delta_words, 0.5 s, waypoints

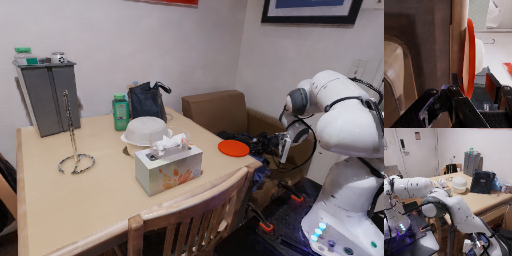R 344 544 988, -92 1 -39, -1 -100 0, 40. Camera 545, 3 42 91, 100 -7 0

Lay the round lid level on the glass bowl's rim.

R left 29 up 3 near 11 tipleft 1 close 1
